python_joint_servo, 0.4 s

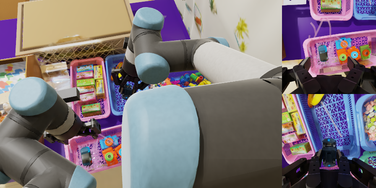R joints -180 -80 117 -123 -76 9, 466 -3 103, -8 24 -97, -17 -96 -23, 29. L joints -215 -120 147 -125 -92 -39, 294 145 132, 10 -11 -99, 6 -99 12, 77. Camera -2 -3 806, 54 -5 -84, -10 -99 0
right.servo_j([-3.140, -1.395, 2.045, -2.140, -1.324, 0.159])
right.gripper.move(0.029)
left.servo_j([-3.760, -2.102, 2.562, -2.177, -1.604, -0.686])
left.gripper.move(0.077)

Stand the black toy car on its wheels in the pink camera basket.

right.servo_j([-3.291, -1.429, 2.025, -1.834, -0.971, -0.088])
right.gripper.move(0.014)
left.servo_j([-3.642, -2.150, 2.570, -2.343, -1.726, -0.409])
left.gripper.move(0.080)
